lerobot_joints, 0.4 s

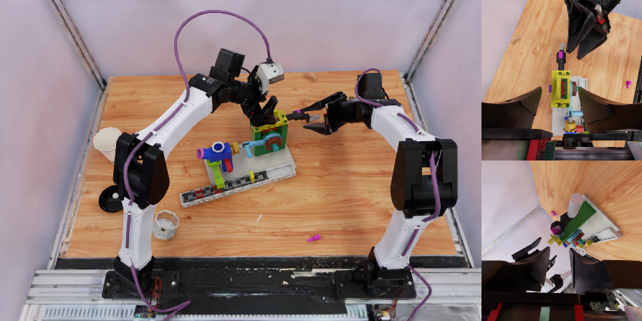R joints 2 105 76 -22 -42 75, 432 -154 168, 44 68 -58, -64 -21 -73, 41. L joints -30 120 112 -33 34 27, 438 -41 205, 25 -79 -55, -95 -30 0, 80. Camera -179 3 955, 51 4 -86, 1 -100 -4
{"right_j1.pos": 1.5, "right_j2.pos": 105.4, "right_j3.pos": 76.2, "right_j4.pos": -22.3, "right_j5.pos": -42.2, "right_j6.pos": 75.2, "right_grip.pos": 48, "left_j1.pos": -29.9, "left_j2.pos": 120.3, "left_j3.pos": 112.1, "left_j4.pos": -33.4, "left_j5.pos": 34.3, "left_j6.pos": 26.8, "left_grip.pos": 94}

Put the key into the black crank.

{"right_j1.pos": -7.2, "right_j2.pos": 119.2, "right_j3.pos": 91.7, "right_j4.pos": -38.8, "right_j5.pos": -55.1, "right_j6.pos": 57.8, "right_grip.pos": 48, "left_j1.pos": -29.7, "left_j2.pos": 108.9, "left_j3.pos": 102.1, "left_j4.pos": -28.7, "left_j5.pos": 24.4, "left_j6.pos": 26.4, "left_grip.pos": 90}
